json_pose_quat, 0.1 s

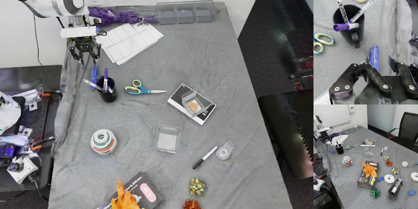R 345 211 100, 2 -58 -81, -100 -2 -1, 50. Camera 609 -408 894, 3 45 -89, 100 -7 0
{"arm": {"position": [0.345, 0.211, 0.100], "rotation": [0.211, 0.681, -0.666, 0.220], "gripper": 0.050}}

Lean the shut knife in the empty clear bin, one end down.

{"arm": {"position": [0.345, 0.227, 0.078], "rotation": [0.206, 0.685, -0.668, 0.207]}}
